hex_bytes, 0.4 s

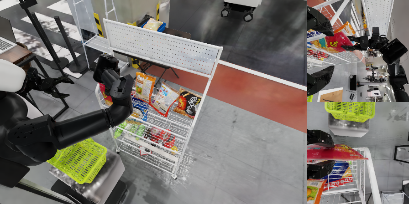R -284 838 735, -22 96 17, 42 -7 91, 35. L -492 759 692, 98 18 -6, -9 14 -99, 82. Camera 1043, 0 79 62, 100 0 0

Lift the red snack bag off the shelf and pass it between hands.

83C8537217F78027FFFFF800800800800800800282
